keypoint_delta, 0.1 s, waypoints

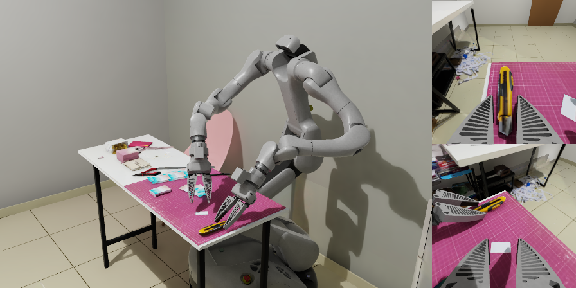R -64 783 1489, 4 76 -65, -100 0 -6, 58. L 24 816 1373, -60 67 -45, -60 0 80, 47. Camera 841, 0 34 94, 100 0 0

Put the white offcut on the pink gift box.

R501501501504500500495500499 L499468500498500504503500496
